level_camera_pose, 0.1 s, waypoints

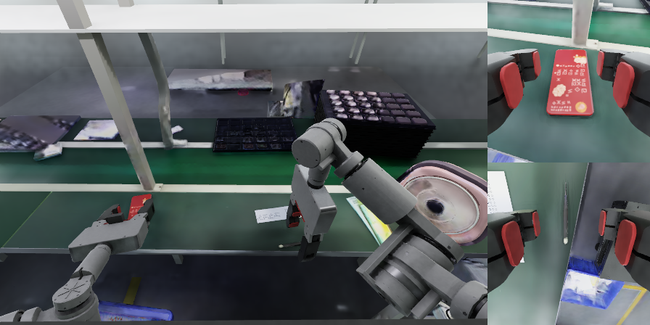R 183 739 413, 0 100 0, 16 0 -99, 106. L -430 728 542, -19 50 85, 98 5 19, 106. Base. Camera 1528, 0 68 74, 100 1 0
R546685353500600500516500401106 L393682386481550585598505519106 B500500500

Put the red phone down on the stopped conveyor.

R546685354500600500516500401106 L393683386481550585598505519106 B500500499
